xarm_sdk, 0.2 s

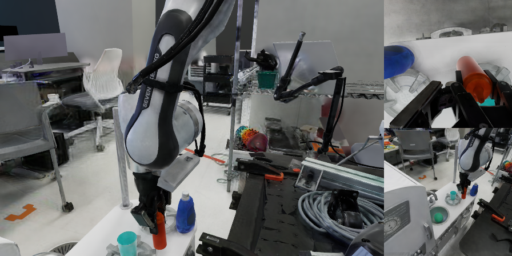R 543 -37 115, -10 -1 -100, 2 100 -1, 33. Camera 260 412 563, 36 -87 -34, -92 -39 0
arm.set_servo_cartesian([543.1, -37.5, 114.6, -179.2, -5.7, 178.6])
arm.set_gripper_position(320)

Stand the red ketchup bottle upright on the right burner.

arm.set_servo_cartesian([578.7, -105.0, 149.0, -179.9, -7.1, 179.3])
arm.set_gripper_position(2)
